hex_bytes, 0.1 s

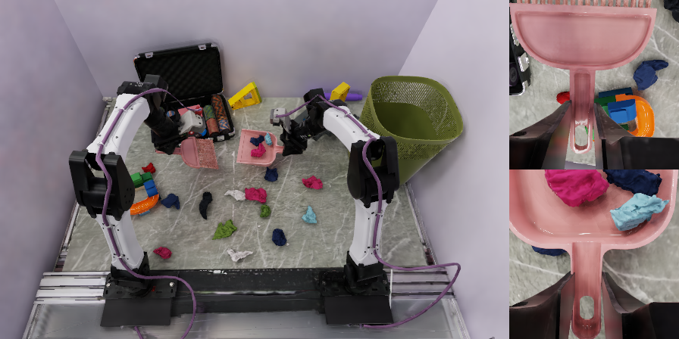R 122 847 599, -69 73 5, 10 3 99, 26. L -239 784 555, 31 95 10, 23 2 -97, 21. Camera 947, 2 85 52, 100 -3 0

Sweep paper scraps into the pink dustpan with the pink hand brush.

7F87FE75E7AD80F866FFF8857D2878840865798FFF
